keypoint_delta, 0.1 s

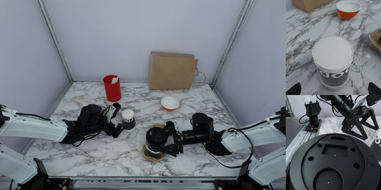R 78 523 319, -97 22 -1, -1 2 100, 76. L -112 551 448, 63 48 61, 69 0 -72, 92. Camera 646, 1 64 77, 100 -1 0

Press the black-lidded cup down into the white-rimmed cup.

R500500500500500504500499495 L500500500503500497497500503
